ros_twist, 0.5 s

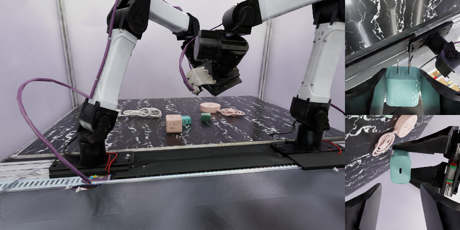R 151 -81 193, 78 2 -62, 55 45 70, 52. L 207 -88 159, -16 -52 -84, 0 -85 52, 42. Camera -484 163 282, 95 -12 -30, -13 -99 0

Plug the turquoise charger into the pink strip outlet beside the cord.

right_twist: {linear: {x: 0.040, y: -0.002, z: -0.033}, angular: {x: -0.02, y: -0.01, z: -0.01}}
right_gripper: {position: 0.052}
left_twist: {linear: {x: 0.000, y: 0.000, z: 0.006}, angular: {x: -0.01, y: 0.00, z: 0.01}}
left_gripper: {position: 0.000}
